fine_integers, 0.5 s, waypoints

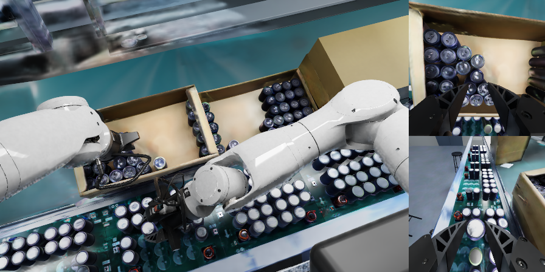R 231 232 150, -1 75 -67, 100 -1 -3, 35. L 430 254 212, 29 -8 -95, 4 -99 10, 48. Camera 98 129 834, 44 -14 -89, -31 -95 0
23062,23226,15016,-17340,-16982,-7515,3476,42980,25383,21214,30150,841,4394,4814

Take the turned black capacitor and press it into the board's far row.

23062,23226,14416,-17434,-17284,-7445,0,43551,25199,20814,30557,1107,4031,4704
